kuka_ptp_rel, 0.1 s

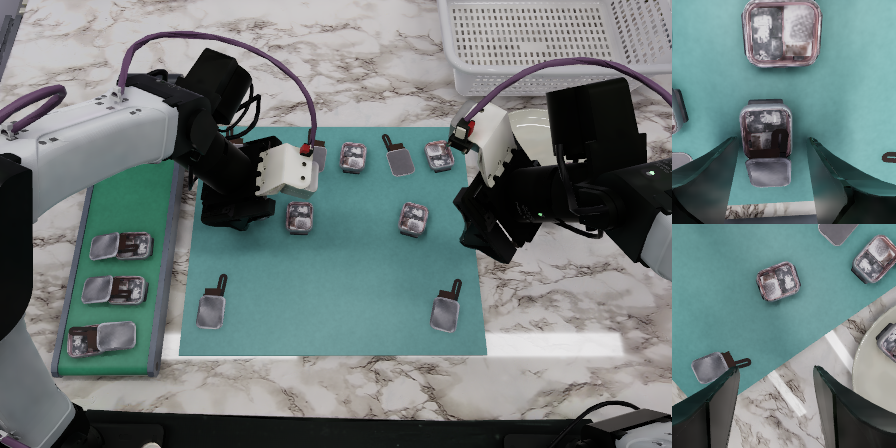R joints 16 76 51 -33 -24 -34, 277 -170 112, 34 53 -78, 84 -55 -1, 59. L joints -24 110 71 -41 25 65, 325 127 24, -2 -44 -90, -100 2 1, 55. Camera 7 3 704, 40 0 -92, 2 -100 1

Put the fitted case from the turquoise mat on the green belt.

R: GRIP(59.9)
L: PTP_REL {A1 -0.99, A2 0.85, A3 1.28, A4 -0.88, A5 -1.09, A6 -0.76}
L: GRIP(55.3)
